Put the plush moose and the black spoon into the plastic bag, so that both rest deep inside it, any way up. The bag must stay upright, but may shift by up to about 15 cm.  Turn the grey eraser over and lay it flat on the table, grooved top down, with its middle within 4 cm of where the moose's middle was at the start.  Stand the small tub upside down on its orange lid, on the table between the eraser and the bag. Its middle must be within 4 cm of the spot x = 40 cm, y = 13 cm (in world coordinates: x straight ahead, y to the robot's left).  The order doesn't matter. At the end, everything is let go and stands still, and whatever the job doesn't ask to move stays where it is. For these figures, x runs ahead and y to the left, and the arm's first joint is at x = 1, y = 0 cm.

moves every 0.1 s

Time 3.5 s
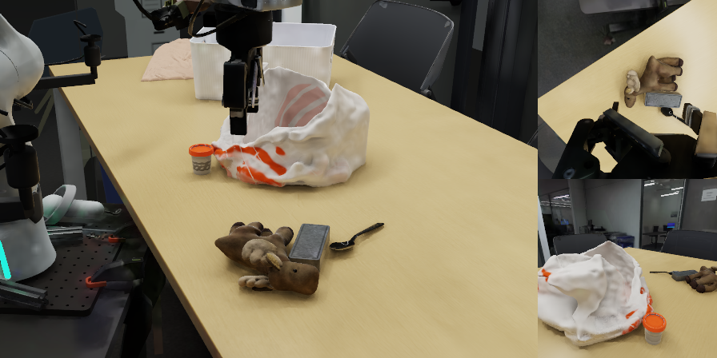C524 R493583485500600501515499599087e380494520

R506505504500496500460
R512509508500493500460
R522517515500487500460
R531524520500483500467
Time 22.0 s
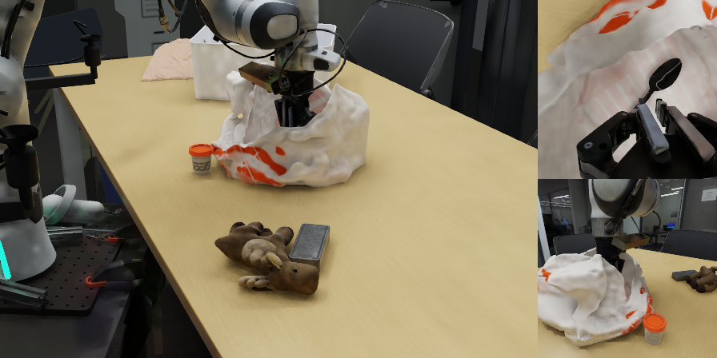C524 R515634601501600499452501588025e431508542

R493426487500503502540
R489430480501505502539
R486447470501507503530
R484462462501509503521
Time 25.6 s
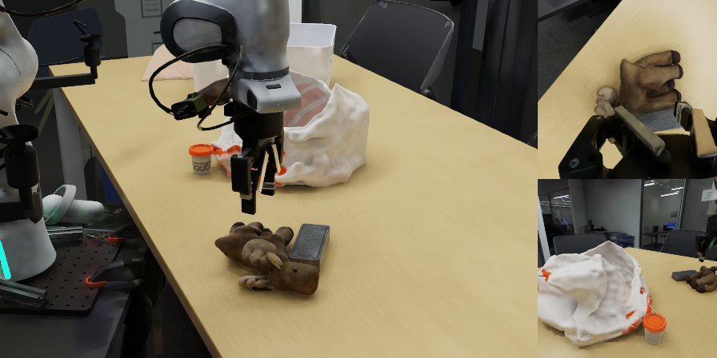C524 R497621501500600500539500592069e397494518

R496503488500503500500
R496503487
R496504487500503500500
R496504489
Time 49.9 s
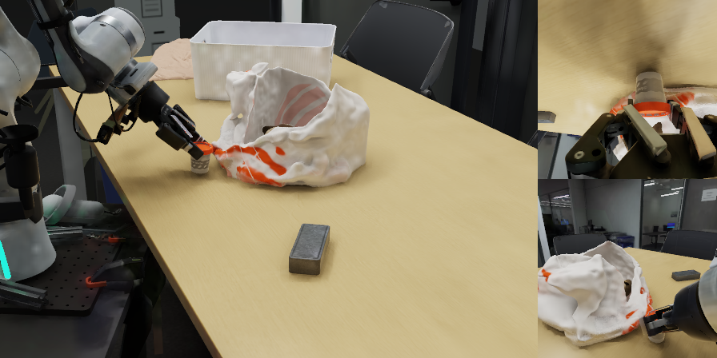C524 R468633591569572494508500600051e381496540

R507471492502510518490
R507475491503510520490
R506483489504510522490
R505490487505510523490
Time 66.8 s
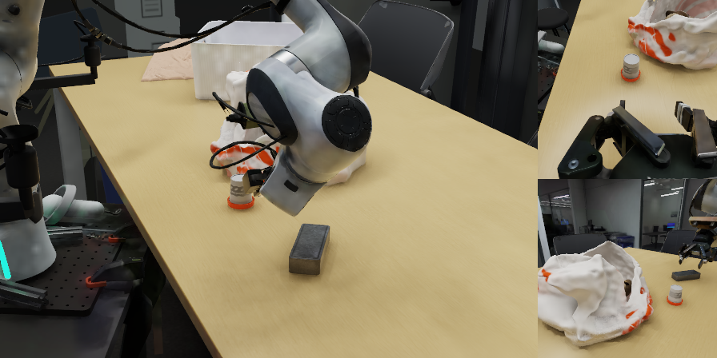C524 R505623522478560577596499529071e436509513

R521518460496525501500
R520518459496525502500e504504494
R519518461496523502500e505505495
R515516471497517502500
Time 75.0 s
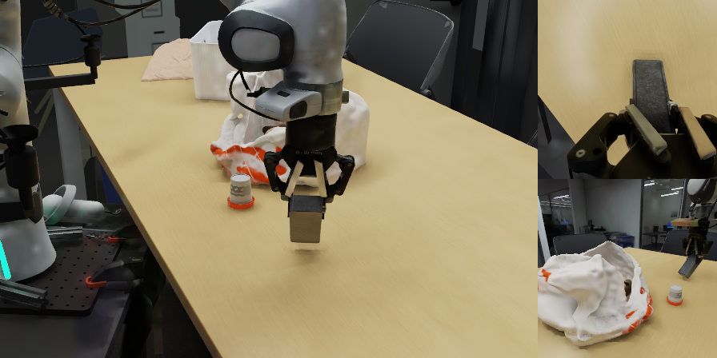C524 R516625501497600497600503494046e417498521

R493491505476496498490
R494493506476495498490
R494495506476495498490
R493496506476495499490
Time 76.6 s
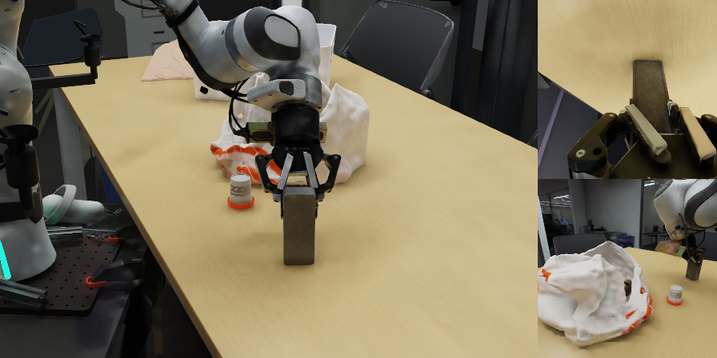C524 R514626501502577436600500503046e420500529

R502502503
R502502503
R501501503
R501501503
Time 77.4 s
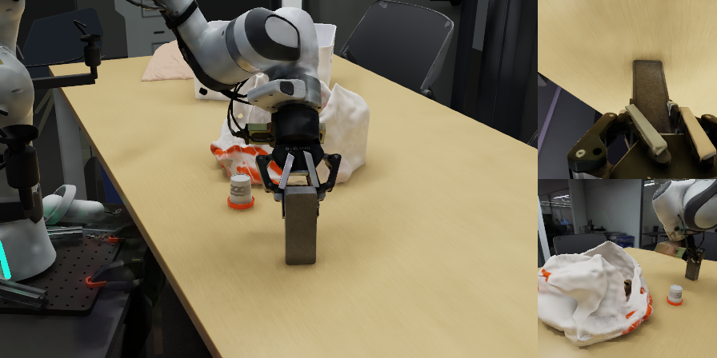C524 R514626502503576435600501505046e421500530

R499501500501501500525
R499501500501500500525
R499501500501500500525
R500500500501500500518
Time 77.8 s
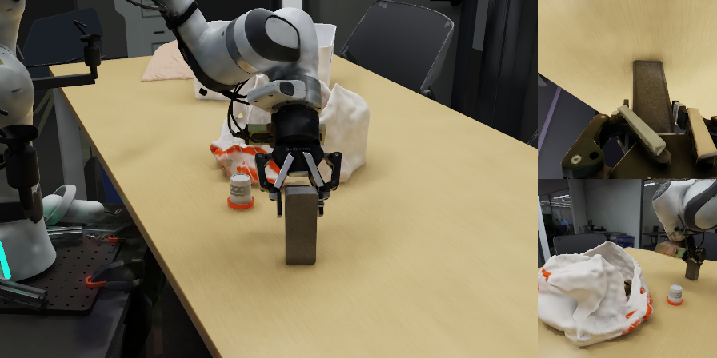C524 R514627502503576435600500505066e421500530

R500500500506500500509
R499499500510500500500
R498499500518500501500
R496497500524500502500
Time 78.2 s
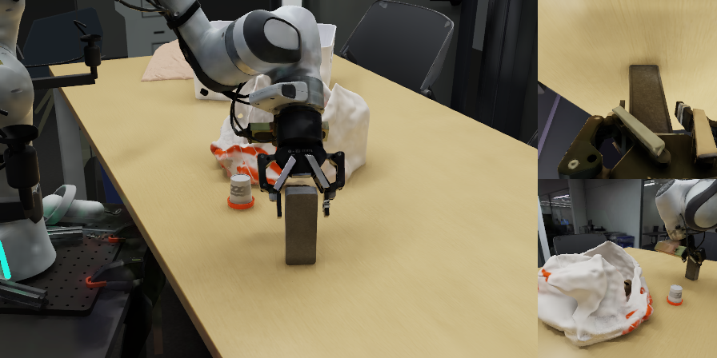C524 R515628502503582442600499504071e420500529

R495493499527499503500
R494490499529498502500
R494490501529498502500
R493491502529497501500
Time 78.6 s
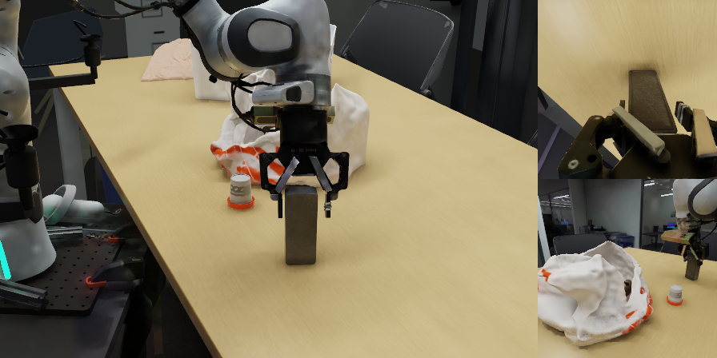C524 R515627501501594466600500502071e417498524

R494493503529497501500
R495494504529497501500
R496494504529497500500
R498494503529497500500
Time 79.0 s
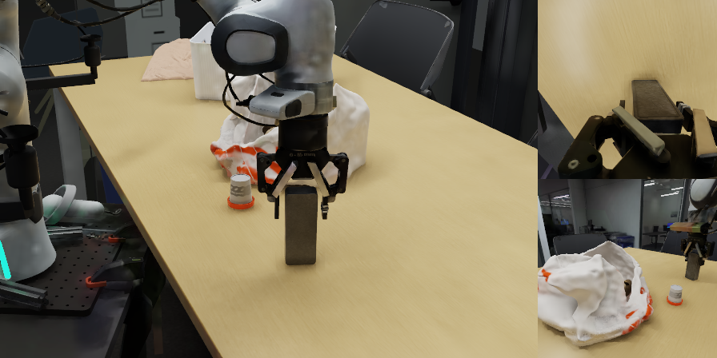C524 R514627502499600495600501502071e415498520

R500493503528497500500
R500493502528497501500
R502494502528496501500
R503496502528496501500
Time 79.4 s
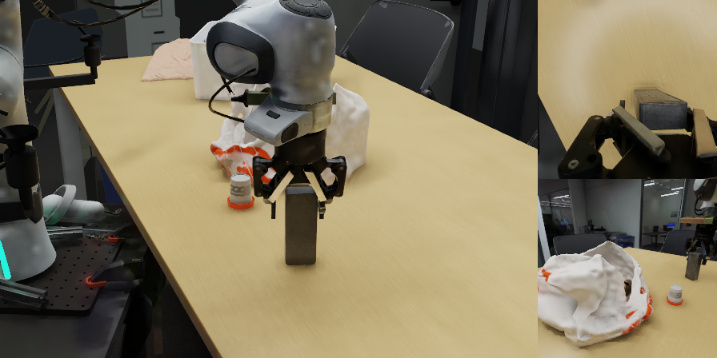C524 R513626502499597522600500502071e417498518

R505497502528496501500
R506498502528497501500
R507498502529497500500
R508498502529497500500
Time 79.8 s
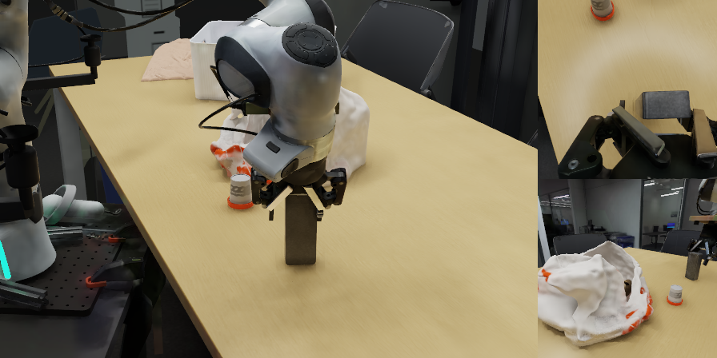C524 R512626502497588548600502502071e424502516

R508499502529497499500
R509499501529497499500
R510498502526497499500
R511498502524497498500
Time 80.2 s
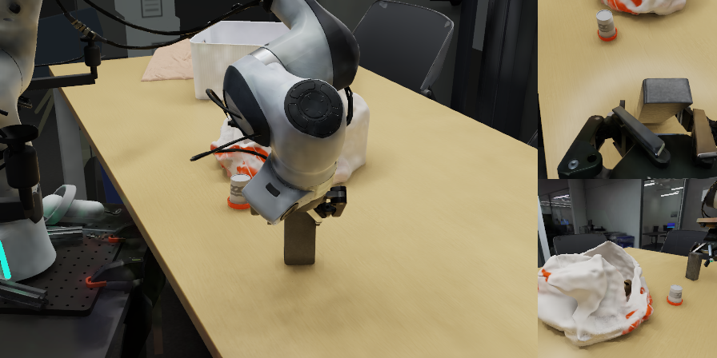C524 R511627501496573568600503503071e434508513

R511497503517497498500
R511495504511498497500
R510492505507498497500
R509489506506498496500
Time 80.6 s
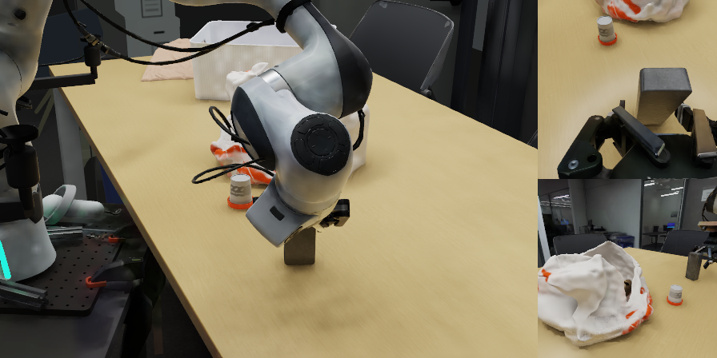C524 R512629501495568573600504504071e439512510

R508488506505498496500
R507489505505499496500
R505491503504499497500
R503495501503499498500
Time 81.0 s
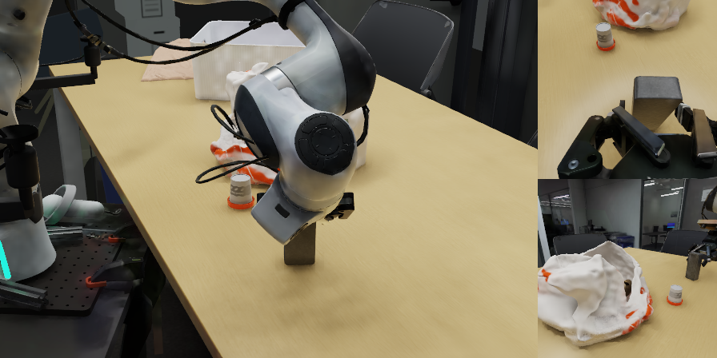C524 R514627502496565576600501505071e439512510

R501498500
hold
hold
hold
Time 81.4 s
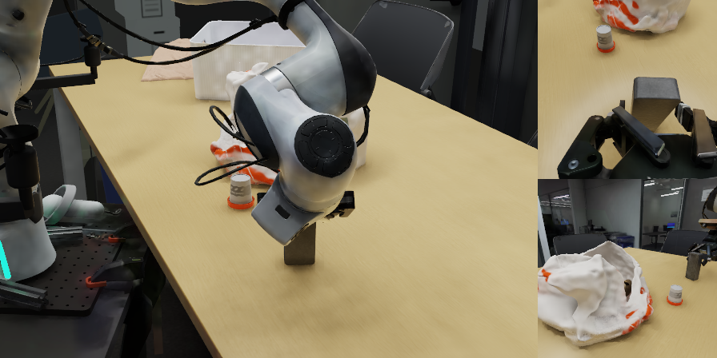C524 R514626502496564577600500506071e439512509

hold
hold
hold
R500499500500501500460
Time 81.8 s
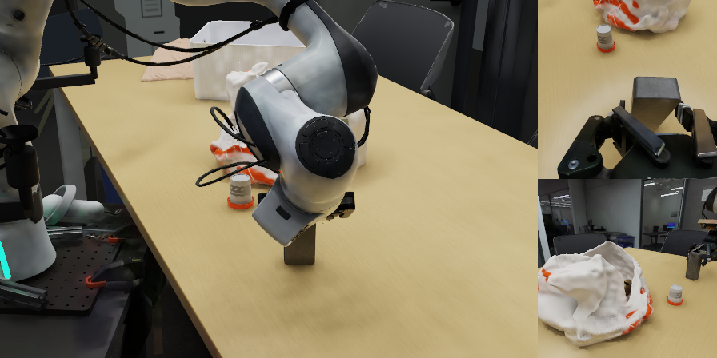C524 R514626502496564577600500506070e440512509

R500499500500501500460
R500499500500501500460
R499499500500500501460
R499499500499500501460
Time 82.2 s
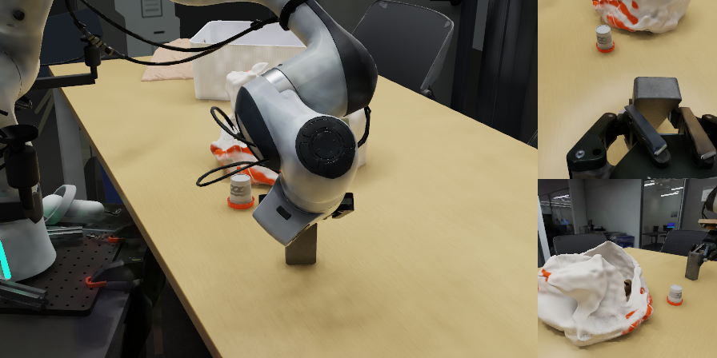C524 R514626502496564577600500505047e440512509

R499499500499500501460
R498492499496500500460
R498486499493499500460
R497486499485498500490
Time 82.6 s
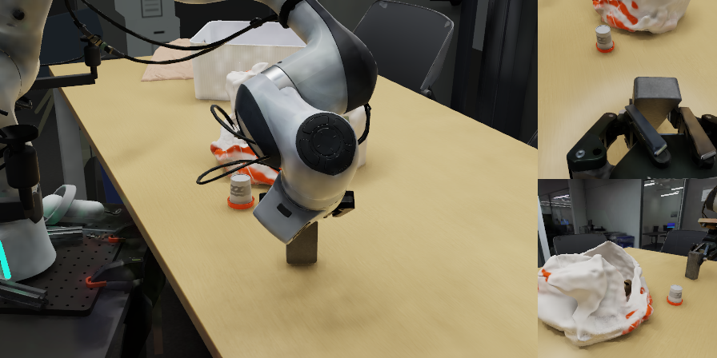C524 R515625502496566575600499506047e439511510

R495487499478497500490
R492490502473496499490
R489492505472496499490
R486494505472497498490
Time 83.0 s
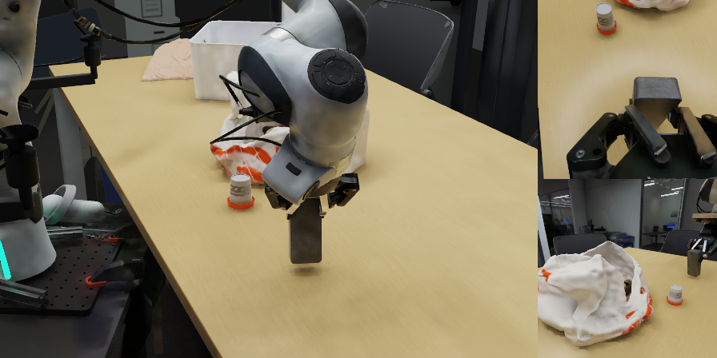C524 R515623501493582557599501511047e431506515

R485496504473497497490
R483499503473497496490
R483500502473497495490
R483502503473496495490
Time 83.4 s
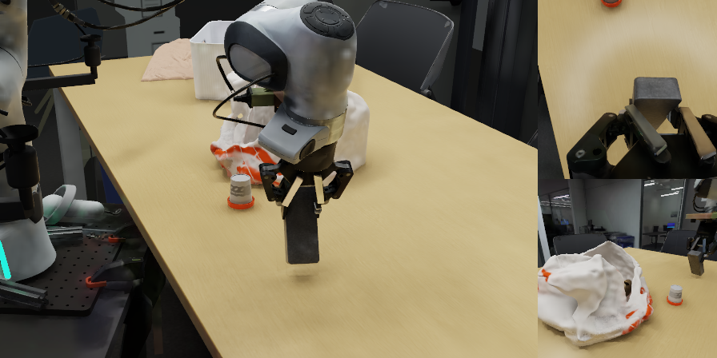C524 R513624500493595531599502514047e422500518

R484503504474496494490
R484504505474496493490
R485505506475495493490
R485506507475495492490
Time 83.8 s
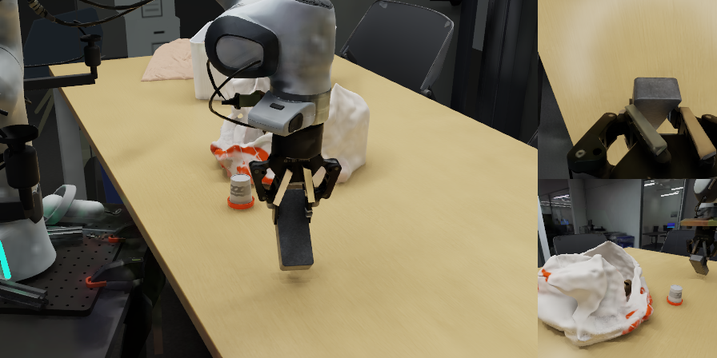C524 R510627499496600503598503518047e414497518

R485506508476495492490
R485508509476495491490
R486509510477494491490
R486511511477494490490
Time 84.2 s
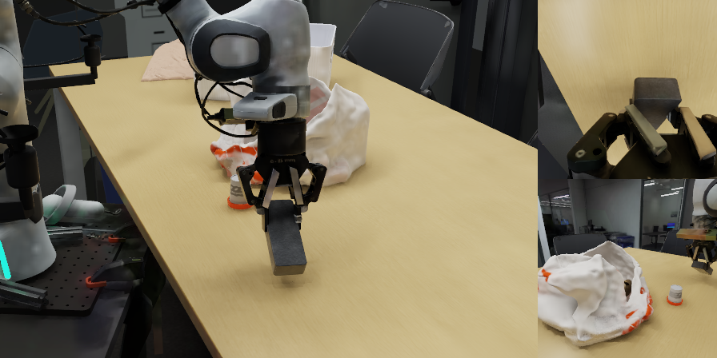C524 R506630498501597476598504521047e410496519

R486512512477494490490
R486513512478493490490
R486514513478493490490
R487514512480493491490
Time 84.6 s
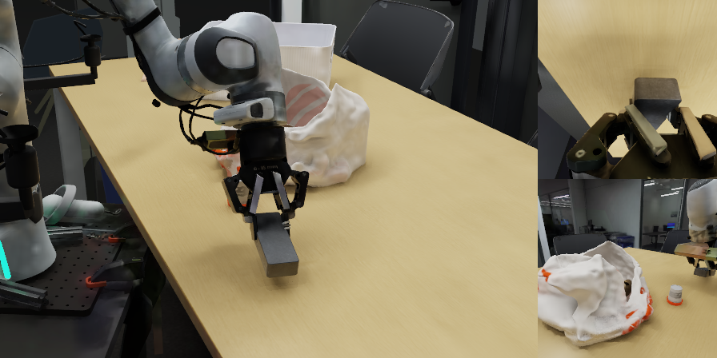C524 R502634498511587452597502526047e410496520

R488514511483494493490
R491513510486495494490
R494511509489496496490
R497510509493496497490
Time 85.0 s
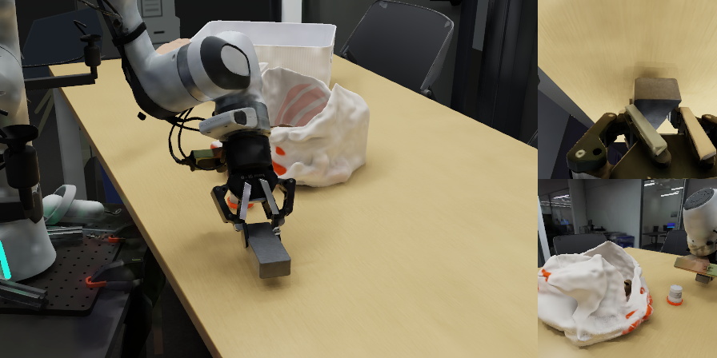C524 R499638499516579441596501528047e413497523

R498511509496497498490
R499511508497497498490
R499511507498497499490
R500509508498496499490
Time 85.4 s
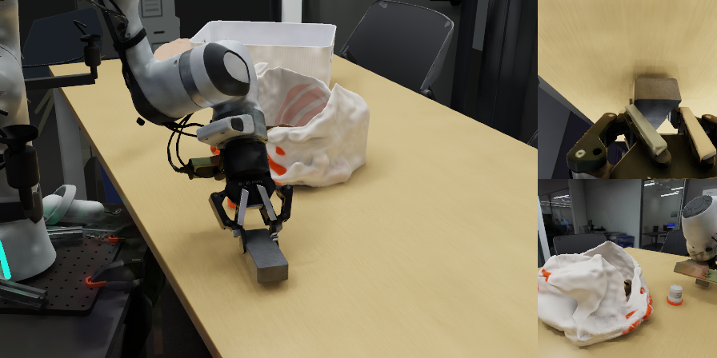C524 R498640499517577439596501527047e415498524

R501506509499496499490
R502504509499496499490
R503503510499496499490
R503502510499496499490
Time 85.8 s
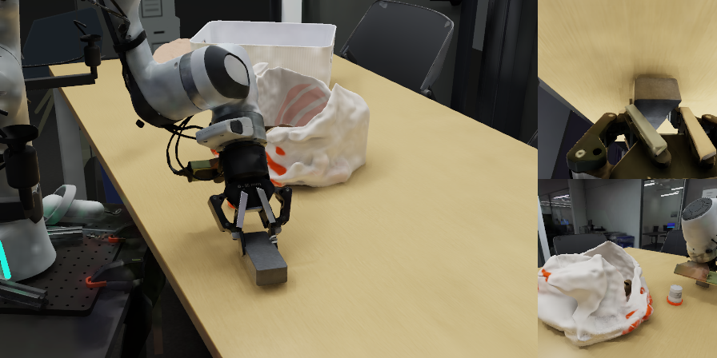C524 R498641499517577438596501528047e416498524

R503502510500496499490
R502502508
R501502505
R500502503
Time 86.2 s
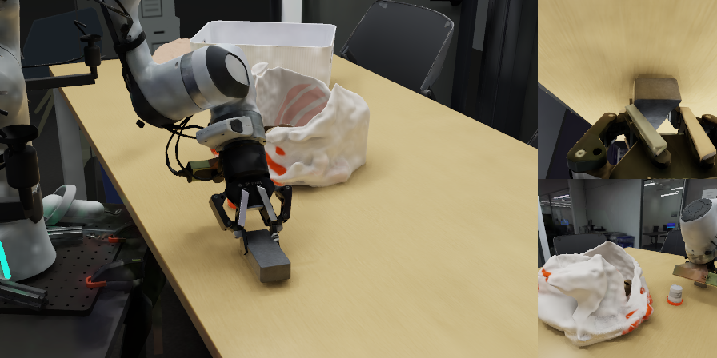C524 R499641501519576438595501531047e417498525

R499501501
hold
hold
hold
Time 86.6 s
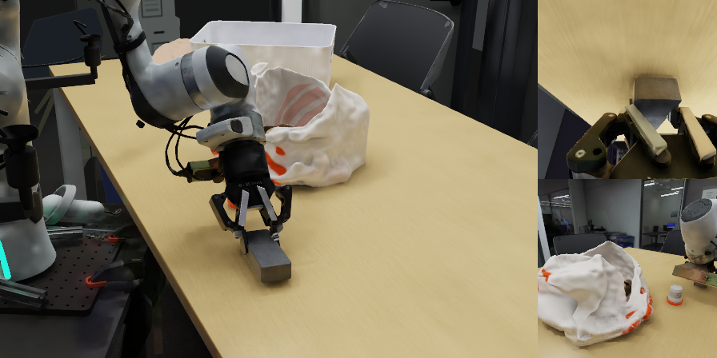C524 R499642501520576438595500531047e417498525

hold
hold
R498500499
hold
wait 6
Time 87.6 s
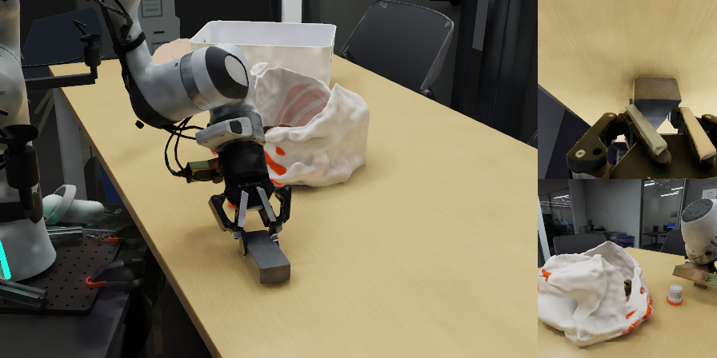C524 R499642501519577439595500531047e417498525

R500499500500500500525
R500499500500500500525
R500499500500500500525
R500499500500500500518
